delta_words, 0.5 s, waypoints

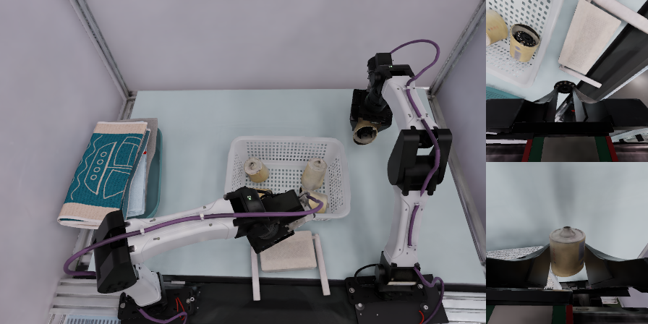R 329 844 648, 4 96 28, 98 2 -22, 63. L -8 812 290, 18 95 26, 43 17 -89, 33. Camera 959, -5 84 53, 100 6 0

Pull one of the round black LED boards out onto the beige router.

R right 8 down 65 tipaway 1 cw 1 tipright 2 close 41 L right 13 down 15 near 20 tipnear 7 cw 7 tipleft 7 close 32
